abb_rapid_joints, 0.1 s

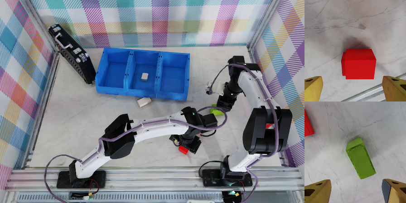R joints -3 92 74 -68 -5 -71, 300 -309 124, 7 8 -99, 93 -37 4, 59. L joints -73 134 118 -74 0 -40, 130 -131 60, 0 0 -100, -55 -84 0, 68. Camera -165 -12 950, 50 1 -87, -1 -100 -2
T_ROB_R: MoveAbsJ [-3.4,92.2,74.4,-68.0,-4.7,-71.5], vmax, fine, tool0;
T_ROB_R: g_MoveTo 58.8;
T_ROB_L: MoveAbsJ [-73.3,133.8,118.3,-74.3,-0.2,-40.4], vmax, fine, tool0;
T_ROB_L: g_MoveTo 68.0;

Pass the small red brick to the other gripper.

T_ROB_R: MoveAbsJ [-3.9,89.4,74.8,-70.8,-8.6,-65.4], vmax, fine, tool0;
T_ROB_R: g_MoveTo 58.5;
T_ROB_L: MoveAbsJ [-74.0,135.1,119.4,-74.2,-0.2,-41.2], vmax, fine, tool0;
T_ROB_L: g_MoveTo 67.2;
